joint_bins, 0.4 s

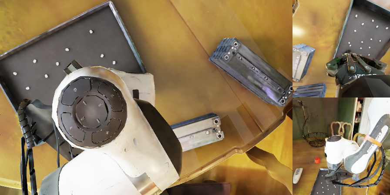R joints 7 37 14 -117 -22 153 80, 542 225 20, 1 0 -100, 69 73 0, 5. Camera 583 223 681, -9 -15 -98, 2 -99 15

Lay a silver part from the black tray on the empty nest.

110 87 131 86 142 131 135 0
